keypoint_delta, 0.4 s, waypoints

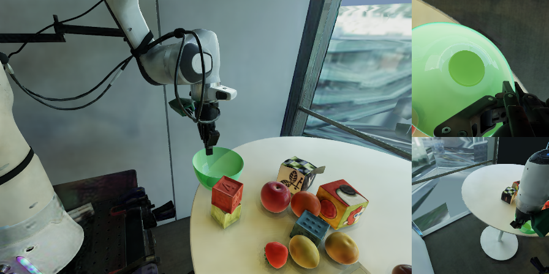R 15 348 535, 6 99 -16, -36 17 92, 4. Camera 429, 1 48 87, 100 -2 0

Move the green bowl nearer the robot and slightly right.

R505503500499501505502499496
